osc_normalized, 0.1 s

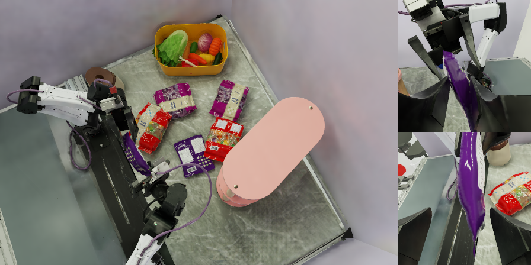R 129 -31 323, -26 96 -12, 93 21 -31, 85. L 138 52 366, -15 -95 28, -99 15 0, 28. Camera 220 -285 1372, 13 26 -96, 90 -45 0

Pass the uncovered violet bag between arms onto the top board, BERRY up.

[-0.003, -0.003, 0.001, 0.002, 0.007, 0.003, -0.08, 0.000, 0.000, 0.000, 0.000, 0.000, 0.000, 1.00]
